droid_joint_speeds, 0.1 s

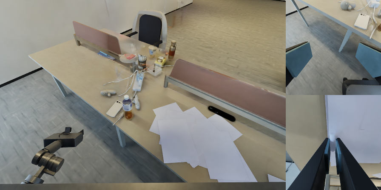R joints 70 -48 105 56 59 -44 -16, 76 -820 50, 21 -11 -97, 42 91 -1, 8. L joints -79 -91 106 -99 21 43 -25, 480 402 112, 75 1 -67, 2 -100 1, 82. Torso joints 119. Base. Camera 71 3 846, 70 -1 -71, -1 -100 1

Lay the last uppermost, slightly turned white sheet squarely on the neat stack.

[0.16, -0.04, 0.02, -0.31, 0.09, 0.05, -0.30, 1.00, 0.00, 0.00, 0.00, 0.00, 0.00, 0.00, 0.00, 0.00, 0.000, 0.000, 0.000, 0.00]
